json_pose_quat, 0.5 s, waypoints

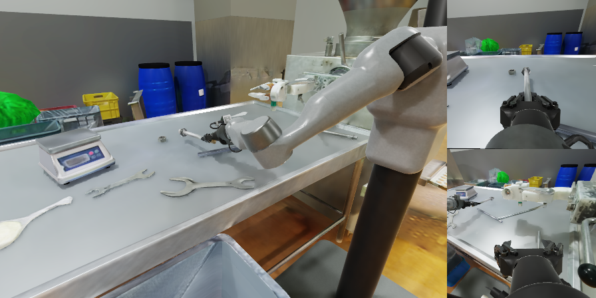R 294 -437 270, 74 34 -58, 41 -91 -1, 89. L 720 292 81, 92 2 -39, 2 -100 0, 20. Camera -189 867 506, 72 -56 -41, -61 -79 -1
{"right": {"position": [0.294, -0.437, 0.270], "rotation": [0.102, -0.870, -0.186, -0.446], "gripper": 0.089}, "left": {"position": [0.720, 0.292, 0.081], "rotation": [0.008, -0.832, -0.008, -0.554], "gripper": 0.020}}

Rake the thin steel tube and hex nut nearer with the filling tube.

{"left": {"position": [0.746, 0.306, 0.085], "rotation": [0.015, -0.828, -0.023, -0.560], "gripper": 0.000}}
